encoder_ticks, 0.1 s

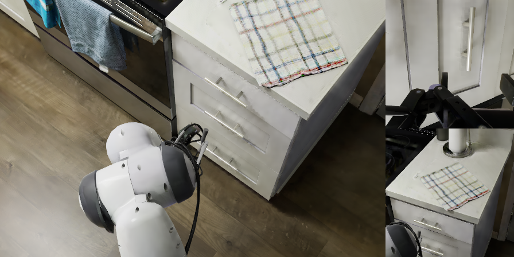R joints 16 58 -10 -106 -119 138 81, 643 -64 -258, 62 -58 -52, -38 36 -85, 69. Camera -57 0 1296, 43 -4 -90, -9 -100 0
2227,2703,1930,841,691,3619,2966,69

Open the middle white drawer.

2181,2778,1931,943,686,3659,2945,61
